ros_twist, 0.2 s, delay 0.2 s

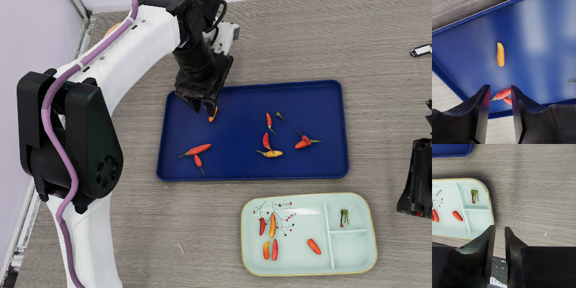R 207 -143 103, 36 26 -90, -1 -96 -28, 12. L 411 197 62, 15 -1 -99, -30 -95 -3, 28. Camera 0 0 704, 44 22 -87, 10 -97 -20

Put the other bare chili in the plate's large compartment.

right_twist: {linear: {x: 0.000, y: 0.000, z: 0.000}, angular: {x: 0.00, y: 0.00, z: 0.00}}
right_gripper: {position: 0.012}
left_twist: {linear: {x: 0.001, y: 0.000, z: 0.000}, angular: {x: 0.00, y: 0.00, z: 0.00}}
left_gripper: {position: 0.029}
